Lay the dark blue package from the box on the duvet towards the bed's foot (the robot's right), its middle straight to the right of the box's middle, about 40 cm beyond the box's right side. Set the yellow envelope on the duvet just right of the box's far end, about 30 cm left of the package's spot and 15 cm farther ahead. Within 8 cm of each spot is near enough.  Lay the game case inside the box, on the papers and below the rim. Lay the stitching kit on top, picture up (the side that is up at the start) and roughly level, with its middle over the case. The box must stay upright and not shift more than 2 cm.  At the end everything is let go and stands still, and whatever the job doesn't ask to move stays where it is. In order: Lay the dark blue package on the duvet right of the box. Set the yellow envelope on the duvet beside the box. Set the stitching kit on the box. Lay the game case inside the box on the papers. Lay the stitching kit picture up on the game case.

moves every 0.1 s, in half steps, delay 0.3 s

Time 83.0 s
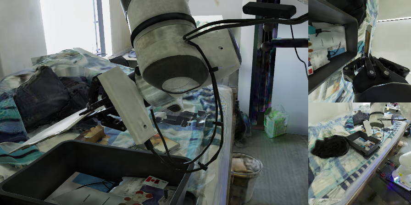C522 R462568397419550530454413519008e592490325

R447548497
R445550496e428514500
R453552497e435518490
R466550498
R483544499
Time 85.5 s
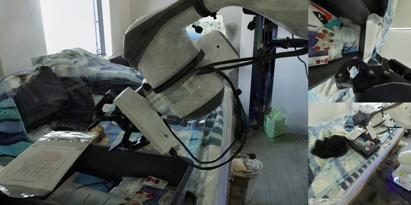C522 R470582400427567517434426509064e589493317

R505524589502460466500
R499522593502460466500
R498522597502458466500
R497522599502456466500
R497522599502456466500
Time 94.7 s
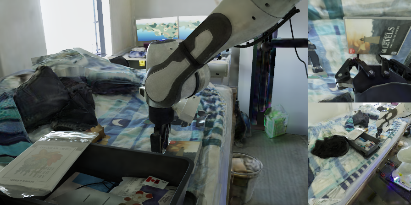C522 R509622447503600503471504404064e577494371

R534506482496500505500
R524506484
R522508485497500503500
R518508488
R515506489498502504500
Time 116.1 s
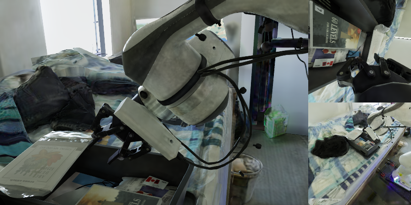C522 R471587392431572510428431504052e593490325

R484502502491518505500
R488502503491512505500
R491500505494510504500
R494500504494508504500
R495500502495508502500
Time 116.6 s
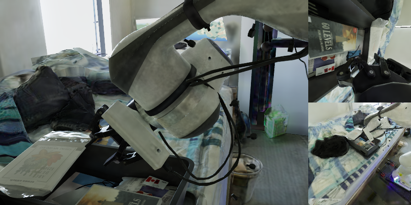C522 R469588392431570520432428517052e590490326

R495500502497506503500
R496500500
hold
hold
hold
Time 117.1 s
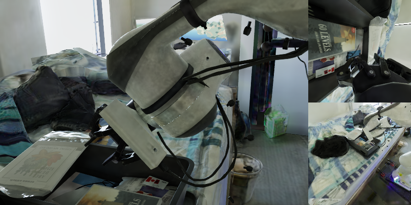C522 R468588393431569521434428522052e590490327

hold
hold
R480508507503494499500
R458516512503490499500
R438524519501488498500
R426532529501486498500
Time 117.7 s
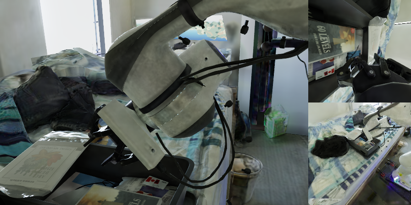C522 R468588393431569521434428522052e588489329

R422536534499488497500
R421538536499488497500
R433538530500492500500
R444536524
R453534519
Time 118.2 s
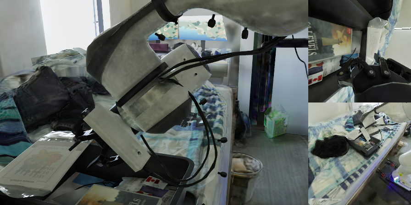C522 R457592395430569516432428515052e579490339

R457530519
R467520516
R478510515
R487502514501500498460
R494496513503500499460
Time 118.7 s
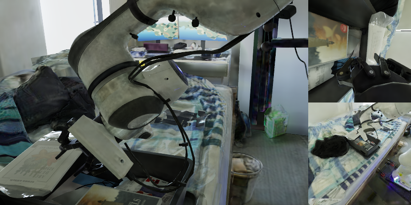C522 R449599397429569514432428514052e570492351

R497492512502500501460
R501498509500502500462
R507508505499500497471
R513518501500500496473
R513518501498500495474
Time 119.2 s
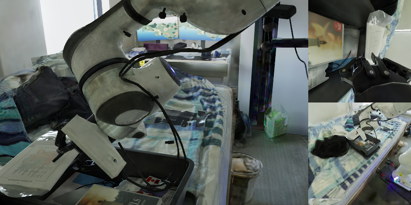C522 R446597398428568515433427513027e568493353

R513520499498500495474
R513520499
R516524498
R517524496
R517524496
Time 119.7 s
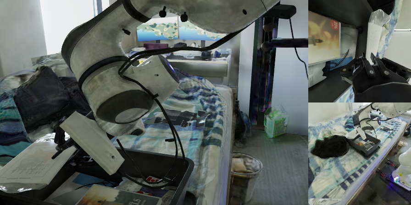C522 R446596399428568515433427513025e568493353

R513500499499498497490
R510488498499496497490
R508454497499490497490
R508426491498486499477
R513406484496484498481
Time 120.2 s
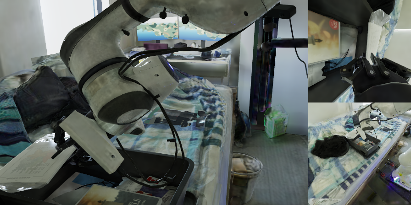C522 R445595399428568515433427513024e569493353

R533410475496474498486
R552420470498466499489
R570440469498458499492
R575444473499452502492
R576446474500448504492
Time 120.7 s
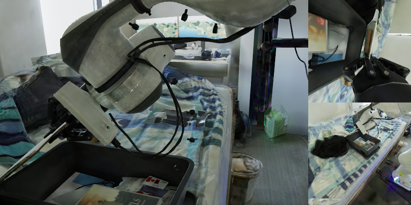C522 R441581400426567508434425507009e575490346

R577446472501446507492
R576450469501444507492
R576454469501444507492e544496479
R572462470501444507492e535496495
R566468472499444506492
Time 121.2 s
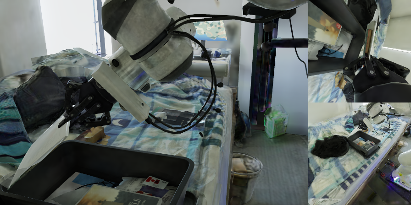C522 R451573397425565484436424489008e584489337

R557474472498444506492
R548476475496442505492
R538480482496442505492
R533484488494442504492
R533488494494442504492
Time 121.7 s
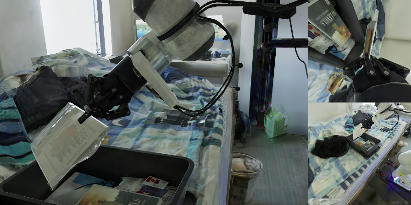C522 R463569394432562460445422470008e587488338

R535490500494442504492
R534490502494444504492
R532488503494450504492
R530486502495456502492
R528484501495460502492
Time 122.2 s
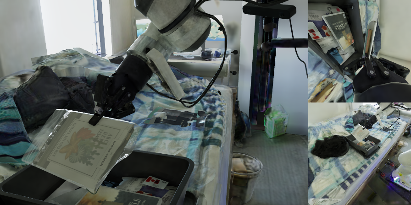C522 R470569391448560439459420456008e583489348

R530484500496462500492
R530484500496462500492
R530482502496466500492
R523482503497476501492
R517482505497484501492
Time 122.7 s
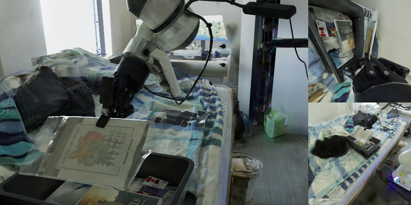C522 R474571390465558426472418450008e578491359

R518482503497488501492
R519480502498490499492
R519480502500492500492
R514482502
R511488500
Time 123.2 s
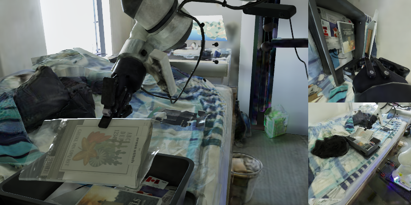C522 R475571391471556423476418449008e576492363

R507494499
R503498497
hold
hold
hold
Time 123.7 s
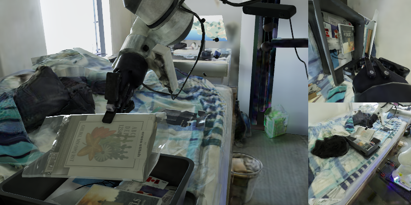C522 R477568391473556422478417448008e576492363

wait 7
R502502496
hold
hold
hold
hold
hold
hold
R497532501
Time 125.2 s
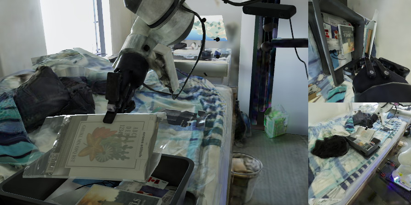C522 R477568391473557422478418448008e576492362

R497562503
R497564503
R494580504
R491588505
R489576504
R489566504
R489554504
